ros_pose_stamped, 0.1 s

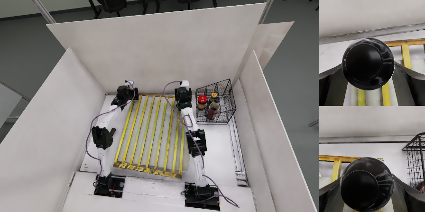R 631 -191 153, 86 -1 -51, -1 -100 0, 65. L 646 205 159, 86 -12 -50, -14 -99 0, 65. Camera -12 -196 1064, 51 17 -84, 9 -99 -14
right_pose: {position: {x: 0.6313, y: -0.1908, z: 0.1526}, orientation: {x: 0.868, y: -0.002, z: 0.496, w: 0.003}}
right_gripper: {position: 0.0651}
left_pose: {position: {x: 0.6465, y: 0.2051, z: 0.1590}, orientation: {x: 0.865, y: -0.062, z: 0.497, w: 0.033}}
left_gripper: {position: 0.0652}

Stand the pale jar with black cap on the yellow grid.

right_gripper: {position: 0.0238}
left_pose: {position: {x: 0.6437, y: 0.2060, z: 0.1425}, orientation: {x: 0.872, y: -0.058, z: 0.485, w: 0.032}}
left_gripper: {position: 0.0240}
